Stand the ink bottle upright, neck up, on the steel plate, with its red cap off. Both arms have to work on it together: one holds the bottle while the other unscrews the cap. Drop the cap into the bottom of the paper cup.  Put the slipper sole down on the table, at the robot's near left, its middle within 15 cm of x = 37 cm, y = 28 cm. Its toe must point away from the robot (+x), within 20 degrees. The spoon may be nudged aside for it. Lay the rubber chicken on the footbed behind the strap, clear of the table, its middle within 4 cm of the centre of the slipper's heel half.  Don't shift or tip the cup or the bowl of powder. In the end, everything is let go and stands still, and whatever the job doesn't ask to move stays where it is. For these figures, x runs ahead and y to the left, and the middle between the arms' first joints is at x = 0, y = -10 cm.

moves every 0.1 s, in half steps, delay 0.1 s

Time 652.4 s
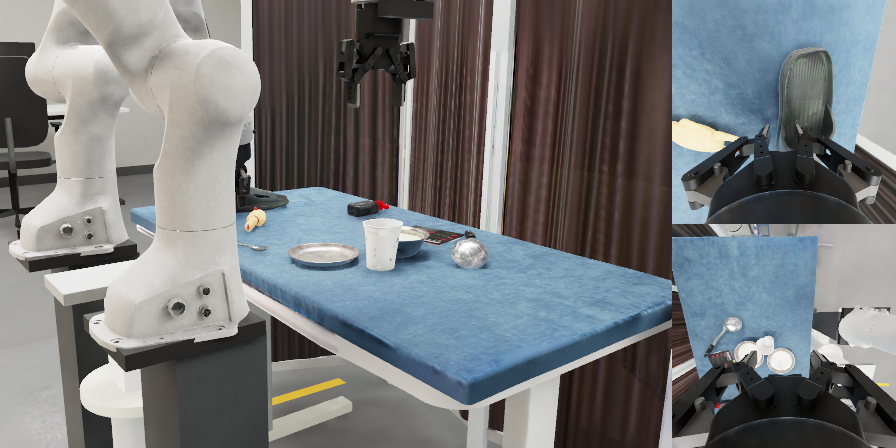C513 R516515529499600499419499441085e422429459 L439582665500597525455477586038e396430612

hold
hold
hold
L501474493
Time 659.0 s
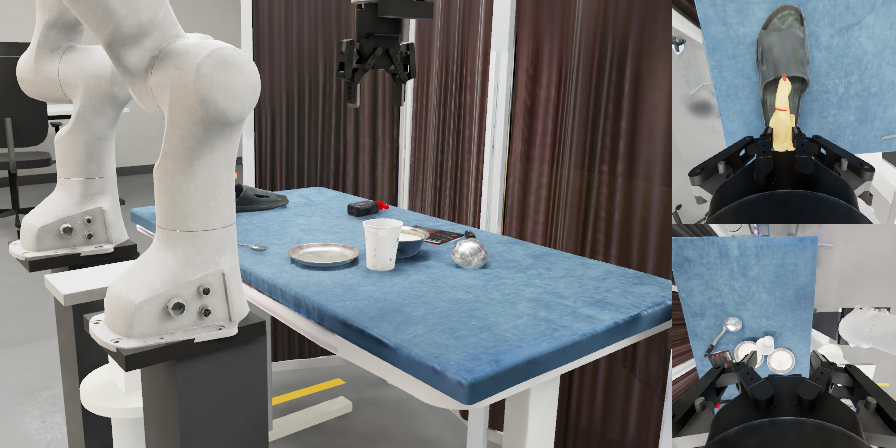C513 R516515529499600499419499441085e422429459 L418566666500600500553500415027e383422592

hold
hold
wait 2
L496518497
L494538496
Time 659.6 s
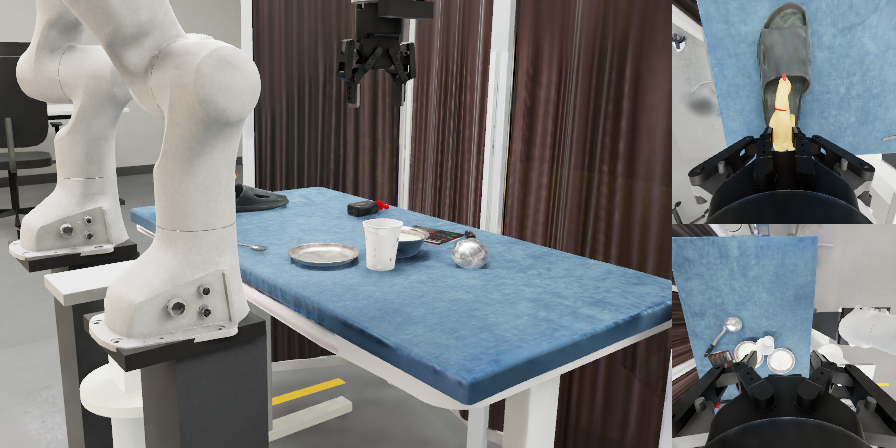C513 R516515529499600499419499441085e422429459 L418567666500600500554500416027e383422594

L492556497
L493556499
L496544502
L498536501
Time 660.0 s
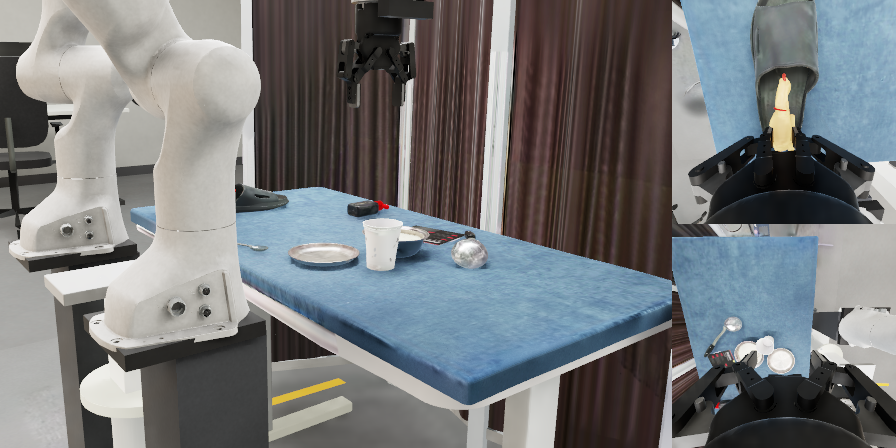C513 R516515529499600499419499441085e422429459 L416577665500600500554500416027e386424603

L499522503
L499514503
L501504502500500500529
L501502502500500500529
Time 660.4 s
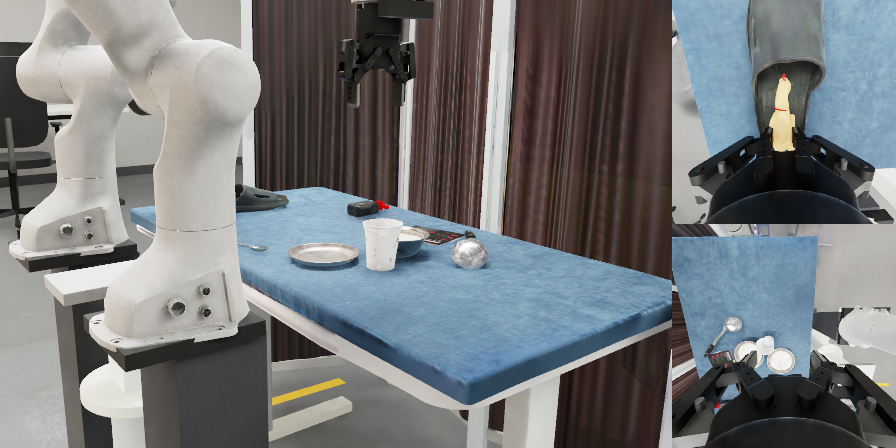C513 R516515529499600499419499441085e422429459 L416581665500600500554500416027e388426608

L501502502500500500529
L501502502500500500520
L500502500500500500511
hold
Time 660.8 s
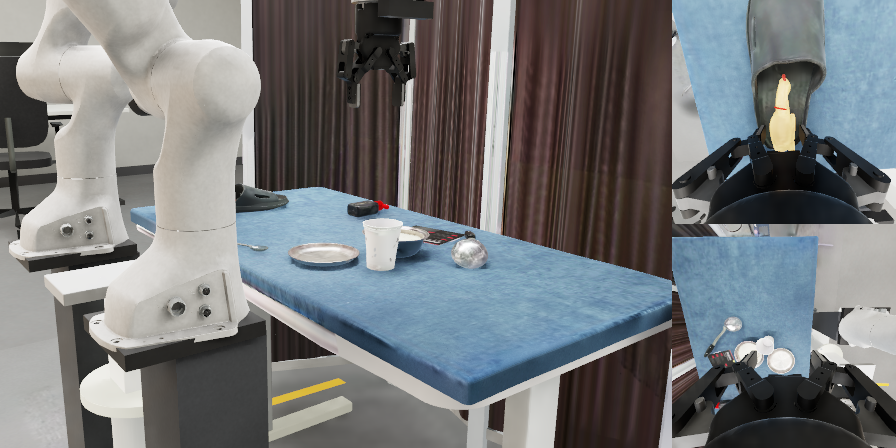C513 R516515529499600499419499441085e422429459 L416581666500600500554500416054e388426608

hold
hold
L500470500
L500440500
L508416498
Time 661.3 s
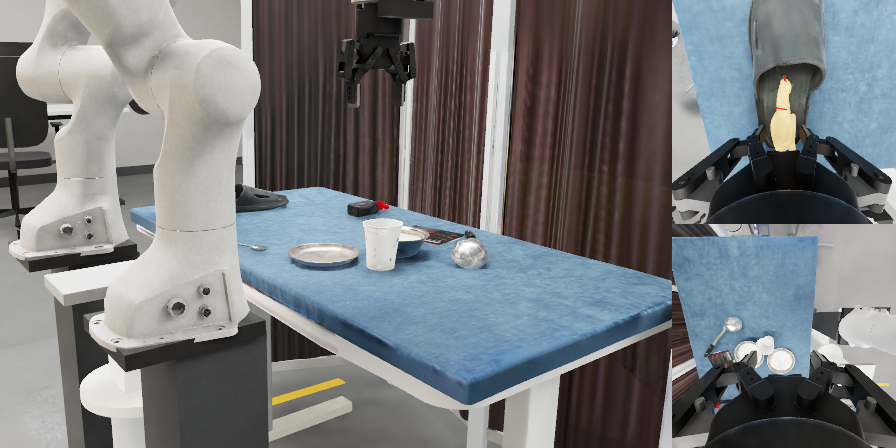C513 R516515529499600499419499441085e422429459 L416578666500600500554500416056e387425605

L517418494
L543440496
L563450499499498498500
L595470501499496498507
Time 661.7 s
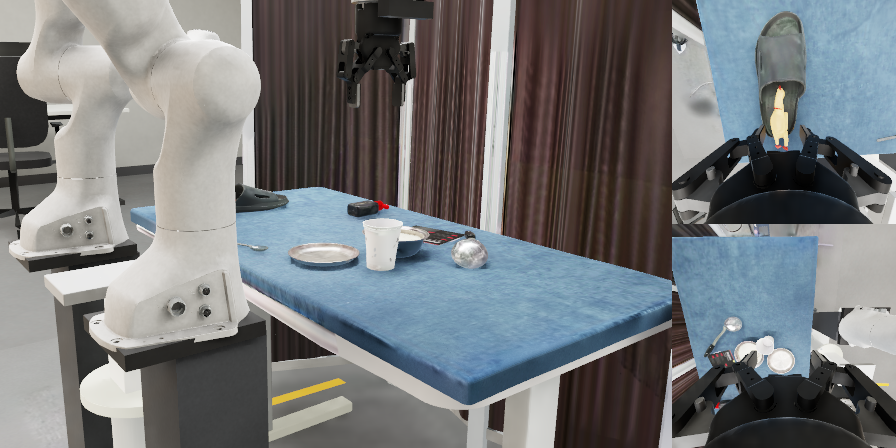C513 R516515529499600499419499441085e422429459 L422563666500600500554500416056e383422591

L612484499498496501507
L626498501498496501509
L628502504498494501500
L624502506499494503508
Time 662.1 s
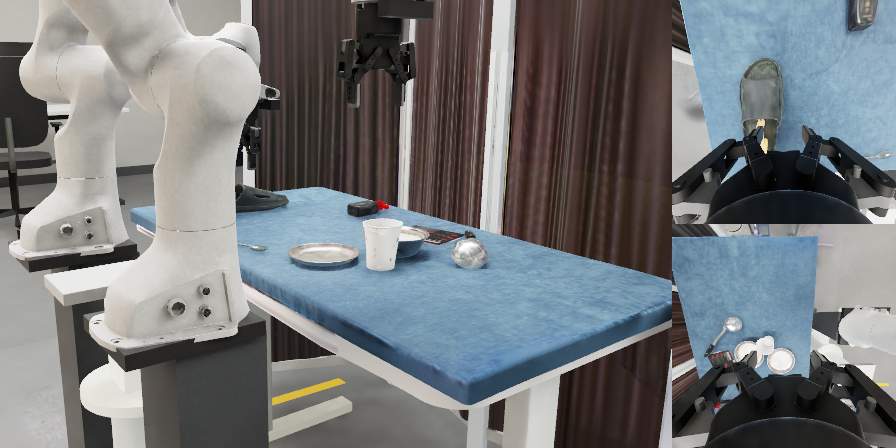C513 R516515529499600499419499441085e422429459 L447560666501600500557500418065e389423596

L624502506498496505500
L629504506495496507500
L626506505491494509500
L626506505489494514500
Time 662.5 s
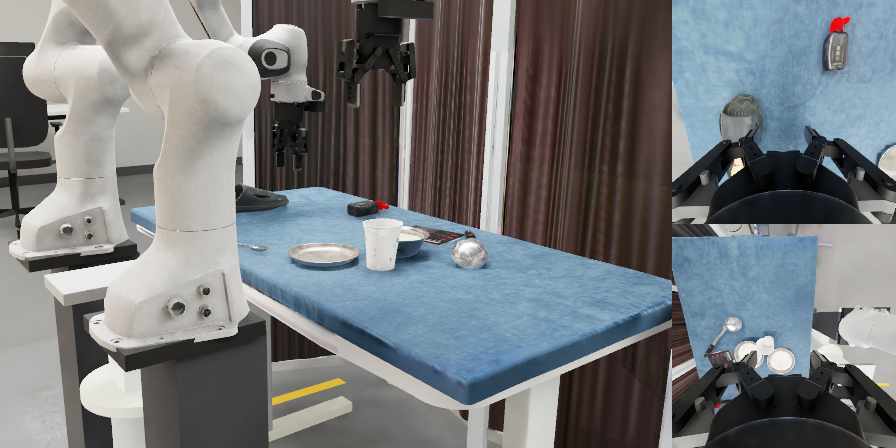C513 R516515529499600499419499441085e422429459 L474561666498600498560500420071e401430608

L626506505488496515500
L629508506489496517500
L628510509489496517500
L616508508489496517500
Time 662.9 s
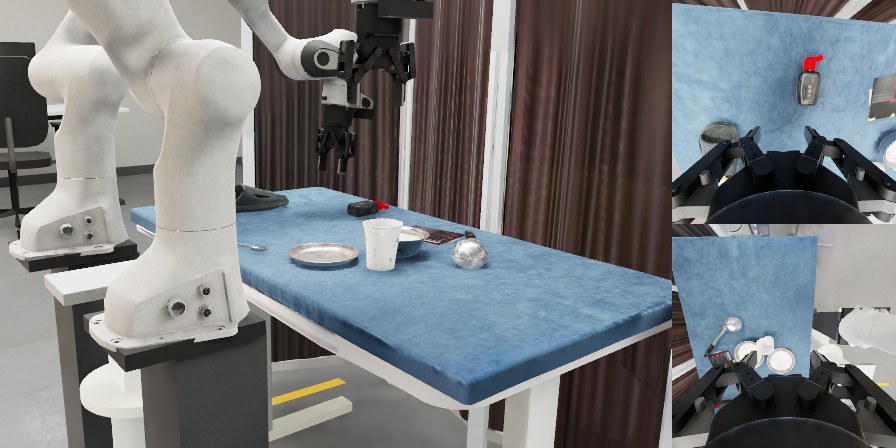C513 R516515529499600499419499441085e422429459 L500564666487599489563500422071e417444620

L605504507488496513500
L577500510491496509500
L559498506493498508500
L530496502496500505500
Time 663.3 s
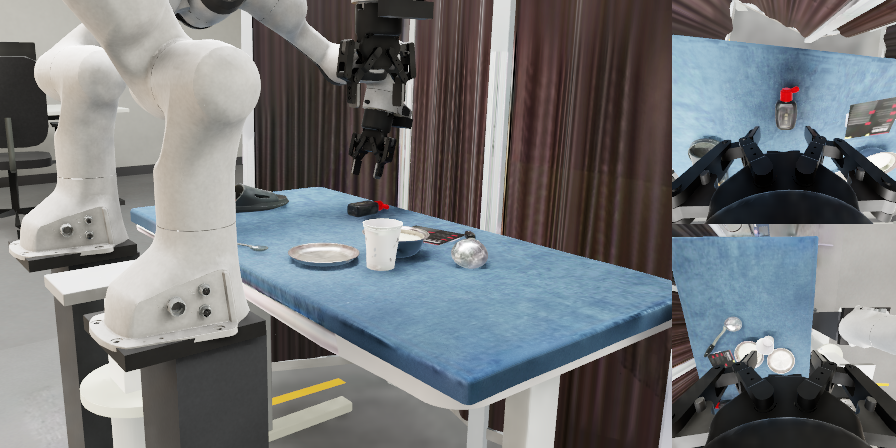C513 R516515529499600499419499441085e422429459 L520566667479596482565500424071e432463625

L512494501
L496494502
L496494502
L499496498
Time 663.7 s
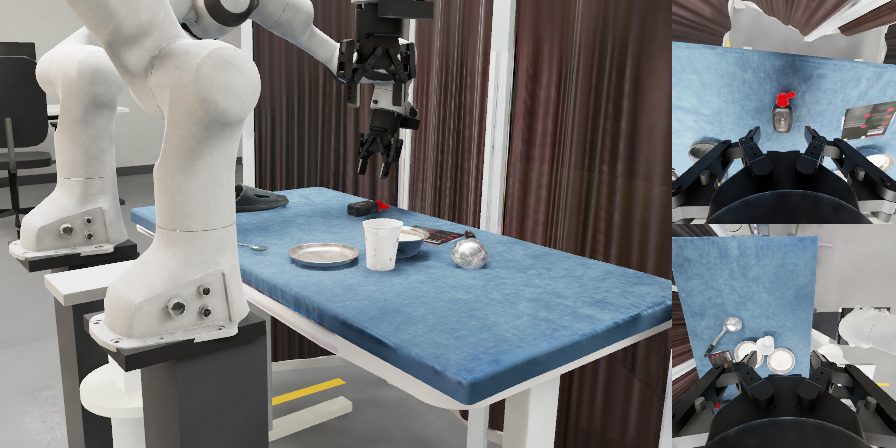C513 R516515529499600499419499441085e422429459 L522566668478596481565500424071e435468626

hold
hold
hold
hold
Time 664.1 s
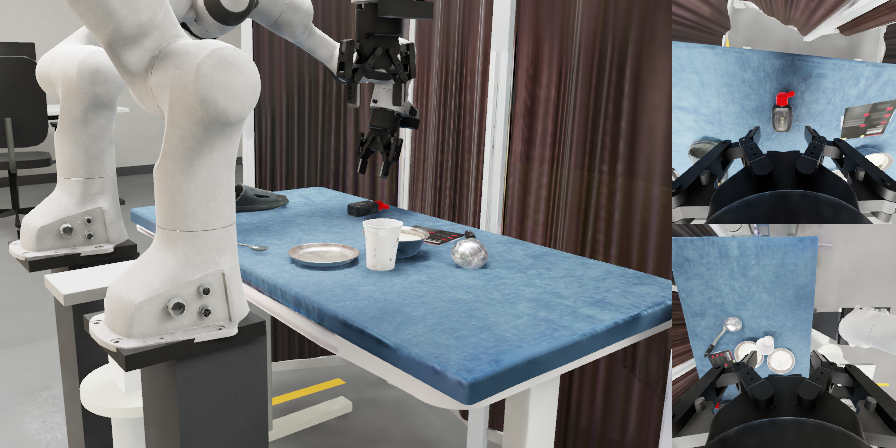C513 R516515529499600499419499441085e422429459 L522565667478596481565500424071e435468626

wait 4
L495520496
L492538493
L487558488
L488562490
L488560490
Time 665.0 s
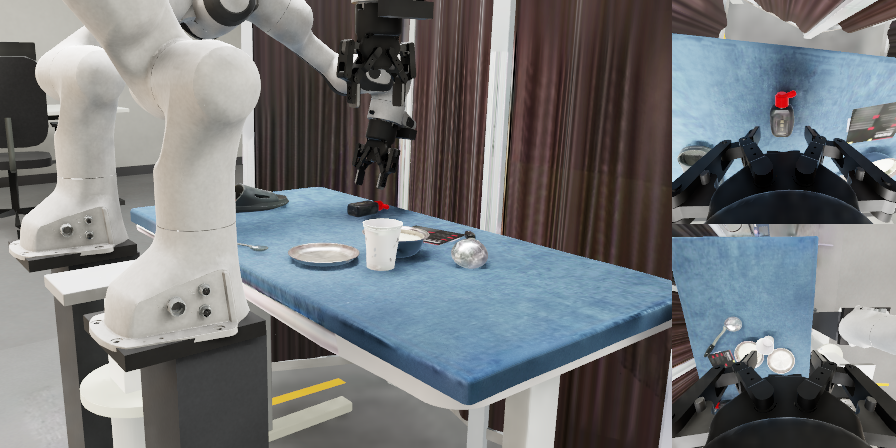C513 R516515529499600499419499441085e422429459 L520574665478596481564499424071e435468626

L488556490
L492544493
L493536495
L497522499501498502460
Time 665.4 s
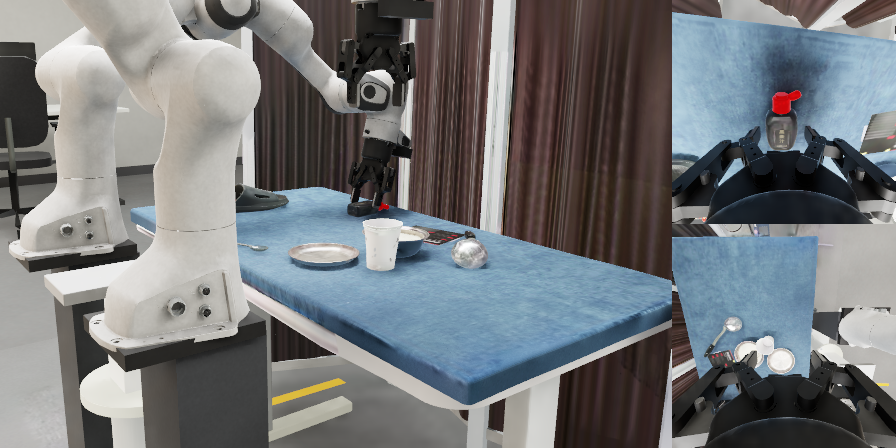C513 R516515529499600499419499441085e422429459 L518584663478596480565499424071e436470627

L498514501501498502460
L501506502502500499460
L501502502502500499460
L500502500501500502460
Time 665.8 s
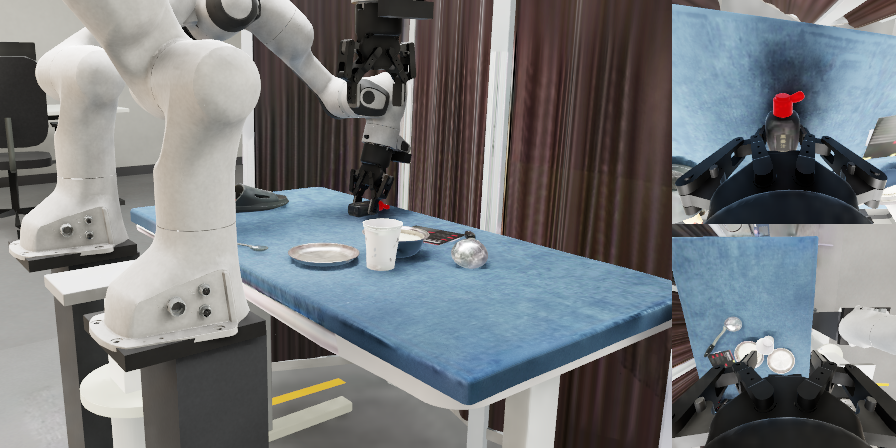C513 R516515529499600499419499441085e422429459 L517587663478596481565499424047e436471627

L500502500501500502460
L501502502501500502460
L501502502500500500460
hold
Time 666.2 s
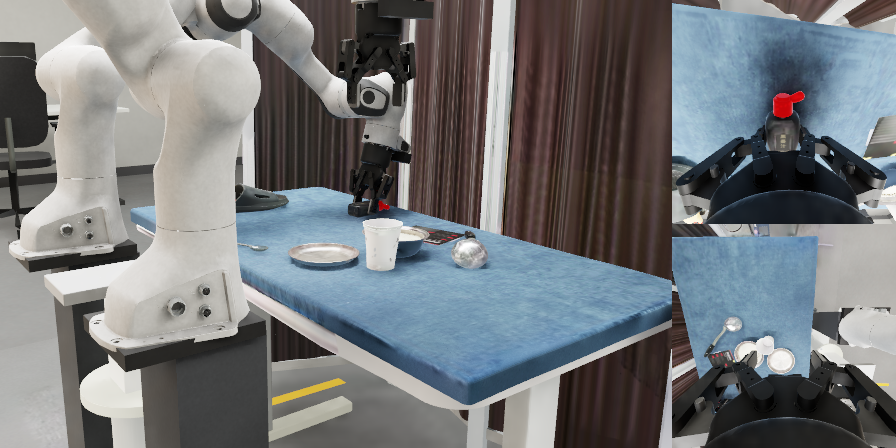C513 R516515529499600499419499441085e422429459 L517586663478596481565500424047e436470626

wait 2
L500474500
L499446498
L495424485495508496490
L490424471491516491490
L484440452484522486490
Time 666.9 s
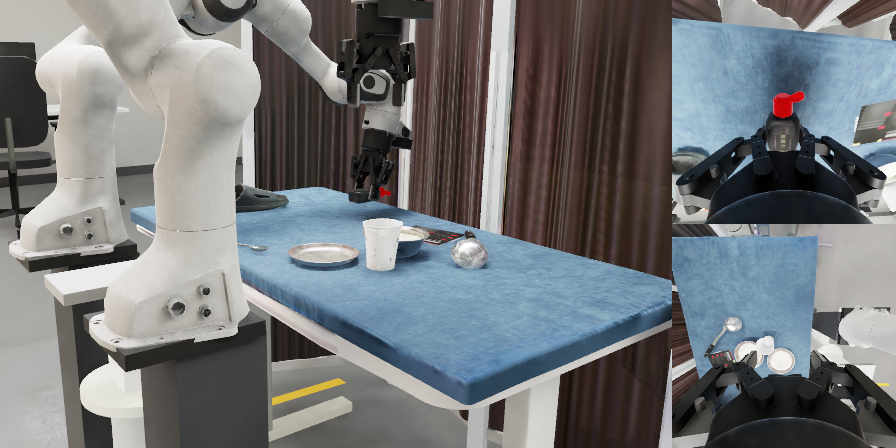C513 R516515529499600499419499441085e422429459 L518576661479596480562497421047e433464625

L483444444481528480490
L481446427476538474490
L476450413474544471490
L475462407472544467490
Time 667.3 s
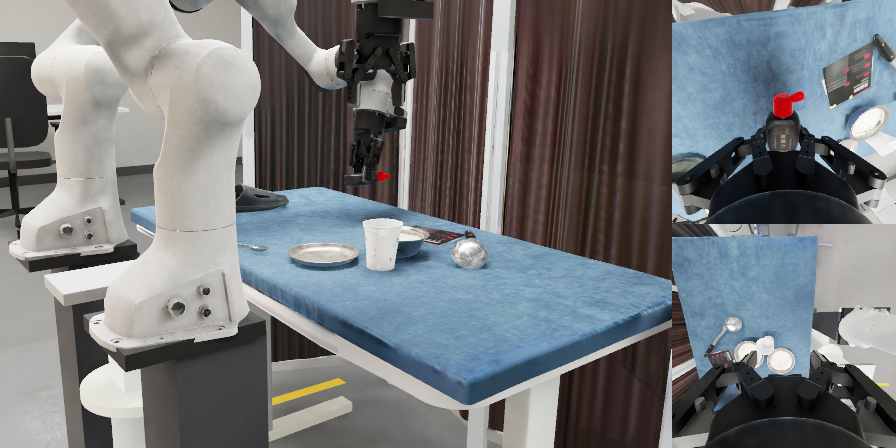C513 R516515529499600499419499441085e422429459 L515565648487594469538476411047e424452623

L473468408470546464490
L472474406470544459490
L475478407472542458490
L474484405475540455490
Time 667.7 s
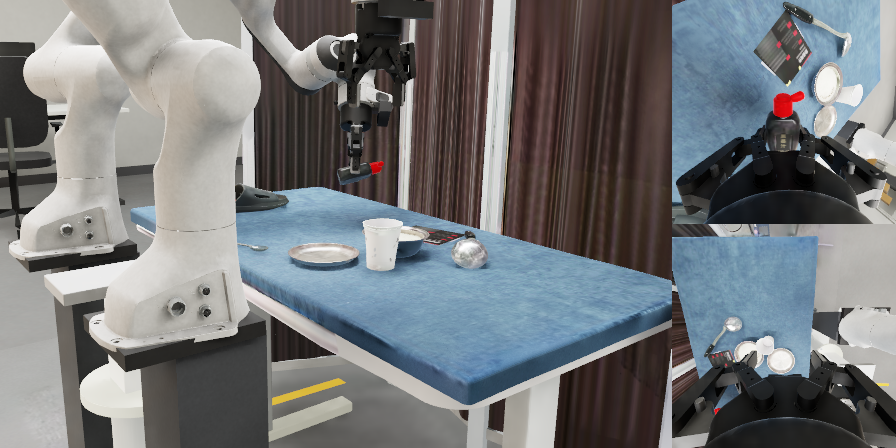C513 R516515529499600499419499441085e422429459 L510559629499587451496451413047e414443622

L474486405474538453490
R486510521500476500495 L473492408475536450490
R474522542500454500495 L474498410476534449490
R465532558502444499489 L478502408477530447490
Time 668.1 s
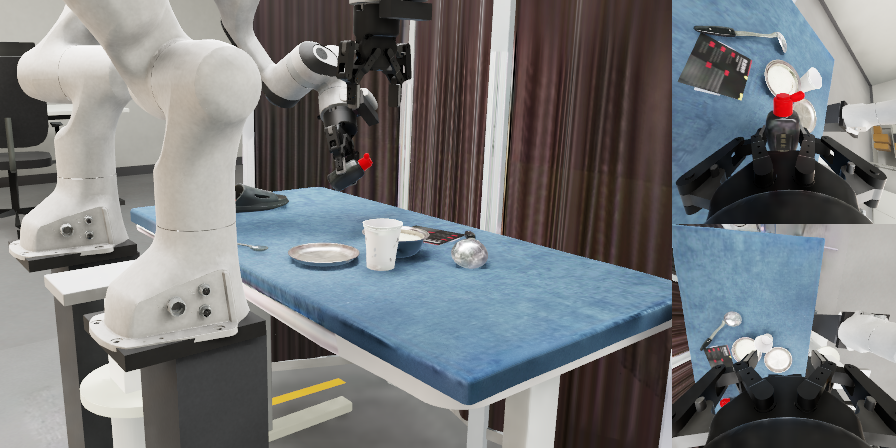C513 R515516531499600499427499432082e423429459 L505557610512574434453445431047e406439623

R467534559502440499493 L477504406478530444490
R466532560503436501487 L475512407480526443490
R462534567501432502492 L476514409481522440490
R462542567501436502487 L479520410482520442490
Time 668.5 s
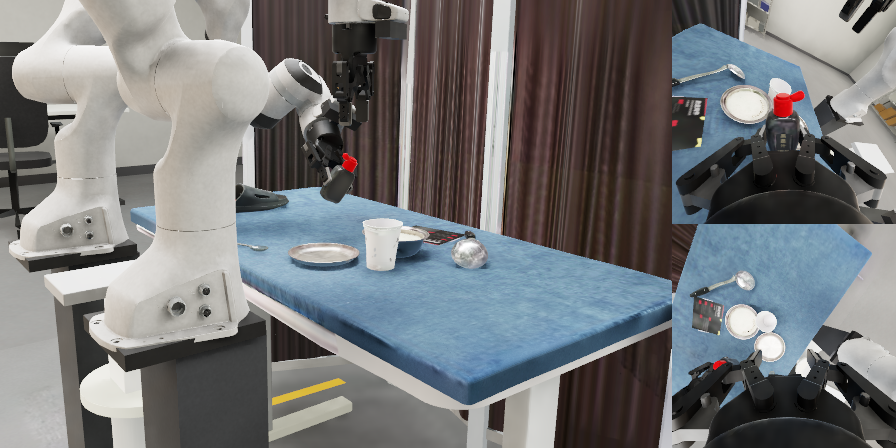C513 R507523544500600499467499405068e431427458 L501558590523555420420464453046e401443630

R465546563503440501492 L479522414482518446490
R468552557503448501492 L482532426484514456490
R469556554503456501500 L484536434488512463490
R476556546500466500500 L487538448494508476490
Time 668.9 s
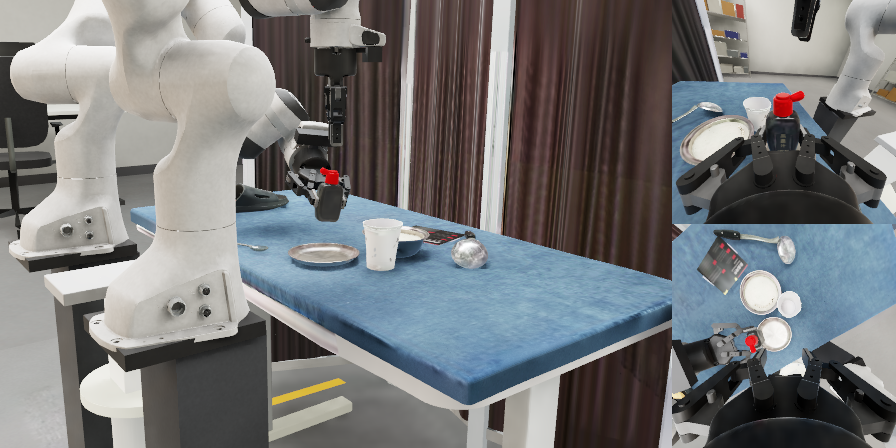C513 R499533557500600500511500401056e440423464 L497564573529534411406491467046e400457644

R479554538500476500500 L490538458496506484490
R485544528500482500500 L492534471500504491490
R488538524500486500500 L493532477
R493520513501494502500 L497518490
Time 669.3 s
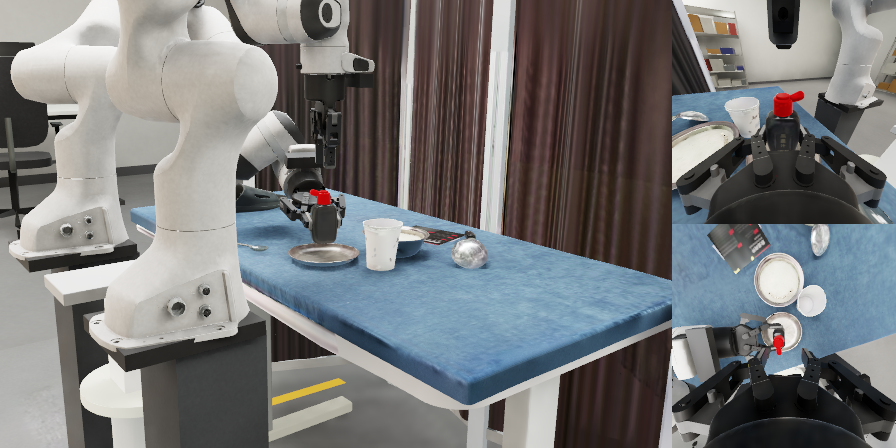C513 R495543564500600499528499404055e446421473 L495573565529529409405500470046e402468650

R498506505 L500502496
R501496502 L500494500
L497494499
L496494497
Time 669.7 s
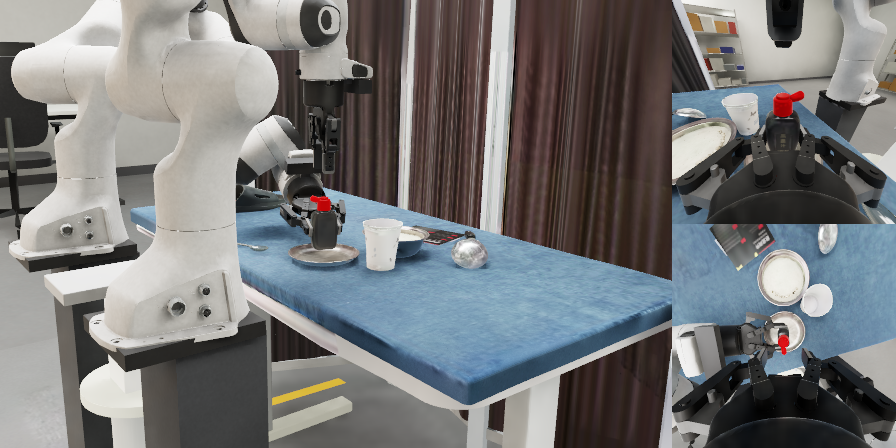C513 R494545565500600500529500404055e448421475 L495575564529529409405500470046e404470651

L497496499
hold
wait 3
R500518500 L500504500
R499536498 L500510500
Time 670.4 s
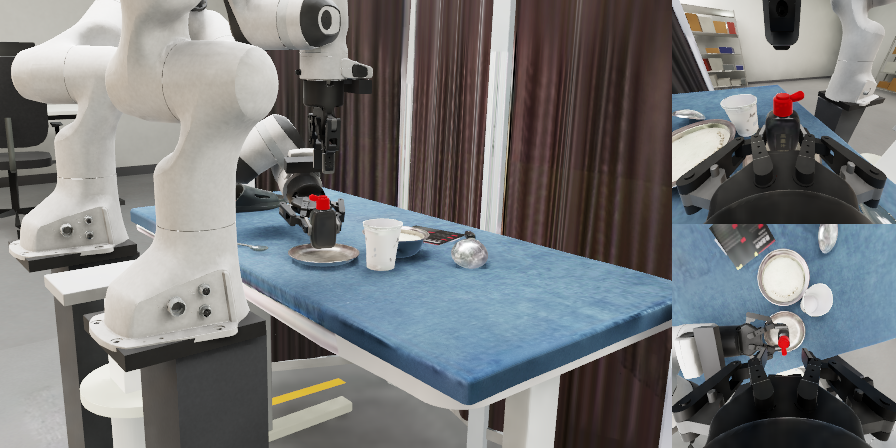C513 R494545565500600500530500404055e448421476 L494574564529529409405500470046e403469650

R500556500 L500518500
R498560501 L502522499
R498556501 L504520498
R498552501 L503518501
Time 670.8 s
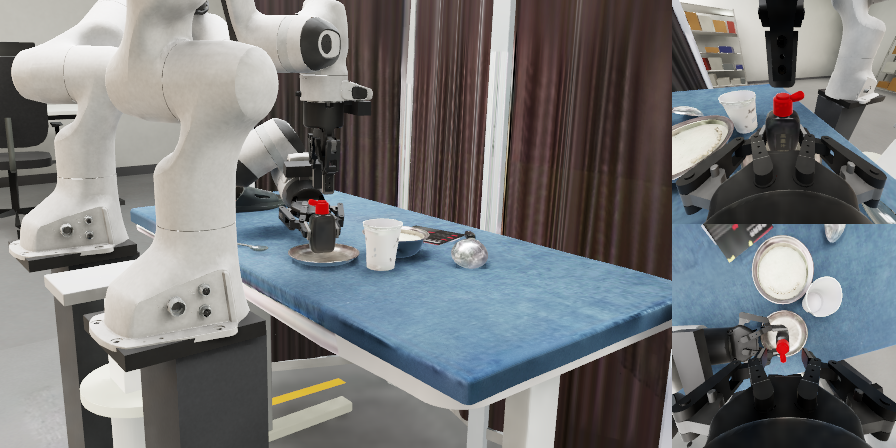C513 R494556565499600499529500404055e452421483 L494577564528529409404500470046e404471651

R498544501 L503514501
R499536503 L502512499
R499522503502500499460 L503508496
R499512503502500499460 L502506499
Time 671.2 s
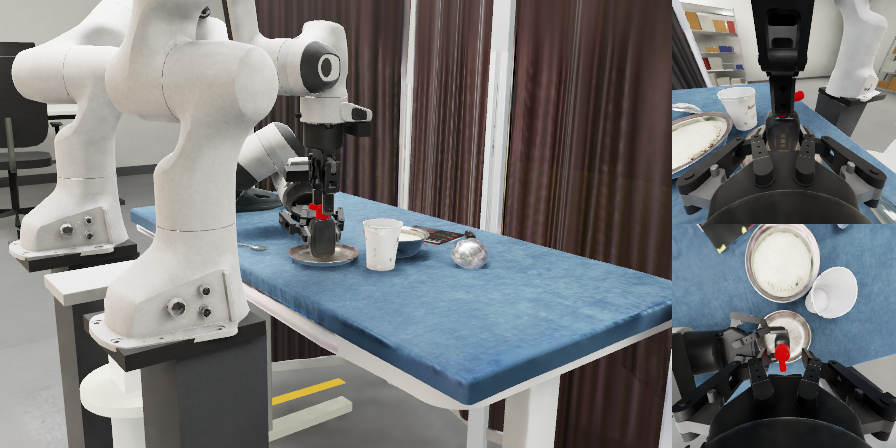C513 R494565565499600499529500404053e456422491 L494579564528529409404500470046e405473651

R498506501502500499460 L503504501
R497502499500500500460 L502504499
R497502499500500500468
R501502497500500500476
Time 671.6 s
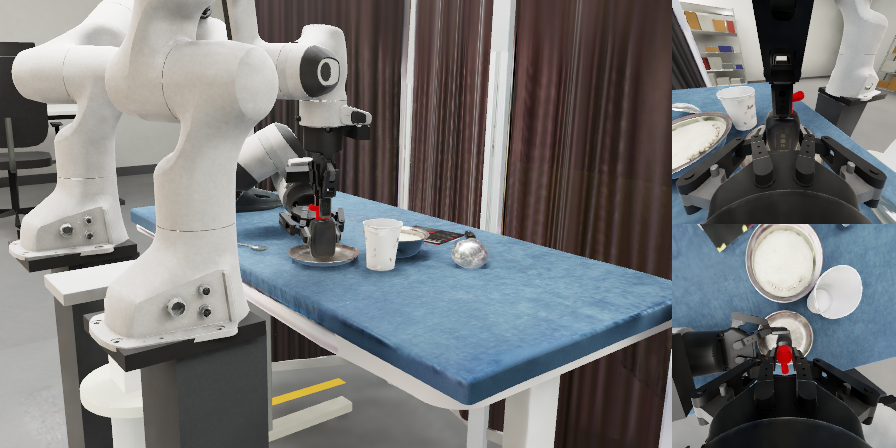C513 R494566565500600500530500404024e456422492 L494579564528529409404500471046e405473651

R500500500500500500476 L502502504
R499500498500500500476
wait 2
R499500498500488500490
R499500498500478500490
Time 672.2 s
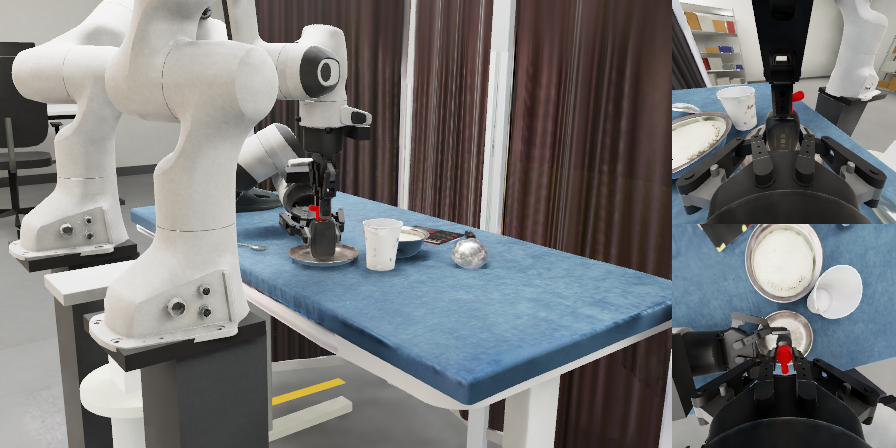C513 R494566565500600500531500405024e457422492 L494579564528529409404500471046e405473651

R499500498500466500490
R499500498500454500490
R501500497500442500490
R501500497499432498490
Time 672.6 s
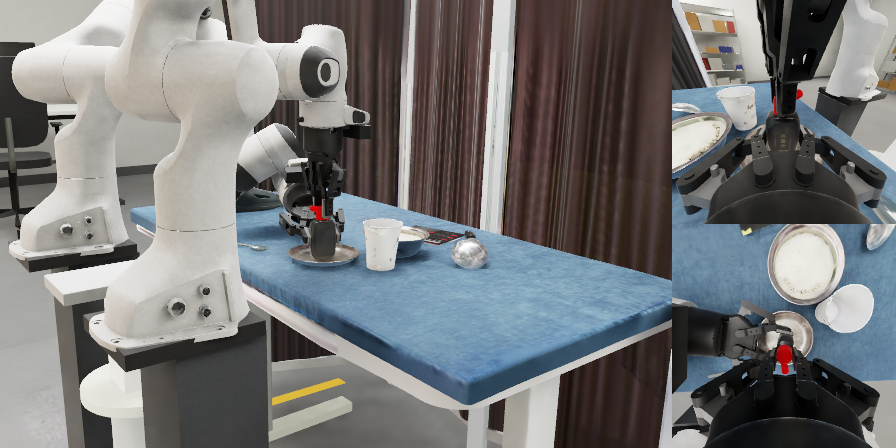C513 R494566565500600500558500419024e457422492 L494579564528529409404500470046e405473651

R501500497500426500490
R500500496500424500490
R500500496500422500490
R500500496500422500490
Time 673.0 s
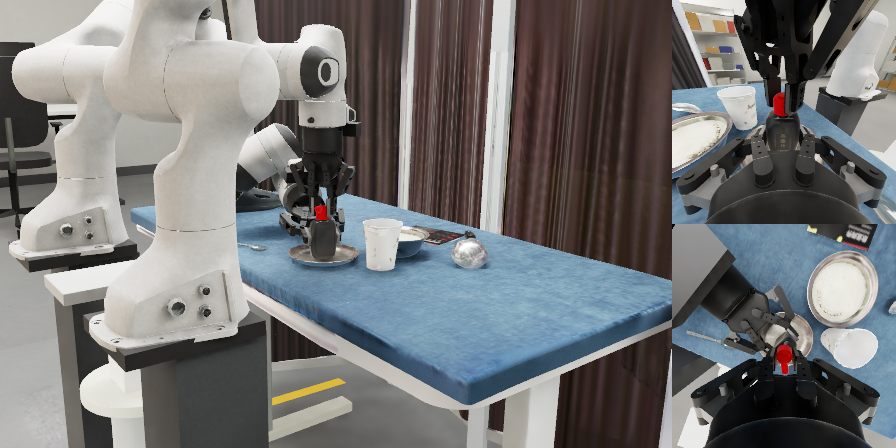C513 R494566566500600500593500464024e457422492 L494579564528529409405500470046e405473651

R500498496498422501490
R502498495498422501490
R501498493498422501490
R501500493500422500490
